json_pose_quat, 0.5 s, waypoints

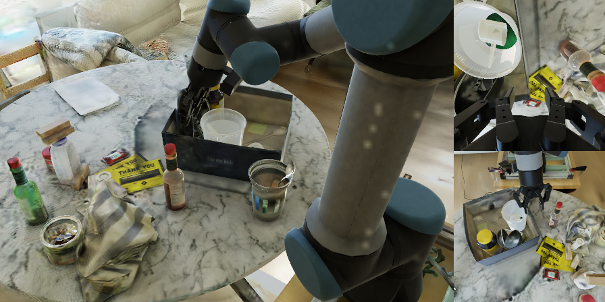R 503 -24 192, 32 11 -94, -27 96 2, 45. Camera -57 548 715, 49 -61 -62, -79 -62 0
{"arm": {"position": [0.503, -0.024, 0.192], "rotation": [0.170, -0.130, 0.976, 0.033], "gripper": 0.045}}

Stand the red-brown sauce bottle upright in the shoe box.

{"arm": {"position": [0.465, 0.083, 0.243], "rotation": [-0.002, -0.259, 0.966, 0.001]}}
